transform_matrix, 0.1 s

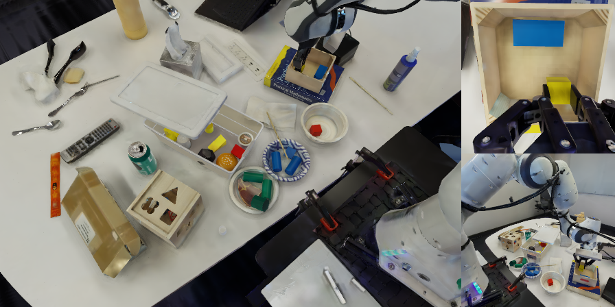R 578 -262 91, -2 1 -100, -39 92 2, 29. Camera 151 400 896, 35 -28 -89, -63 -78 0
matrix: -0.922 -0.387 -0.024 0.578 -0.387 0.922 0.010 -0.262 0.018 0.018 -1.000 0.091; gripper: 0.029

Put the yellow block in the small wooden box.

matrix: -0.923 -0.385 -0.005 0.582 -0.385 0.923 -0.002 -0.264 0.005 0.001 -1.000 0.081; gripper: 0.000
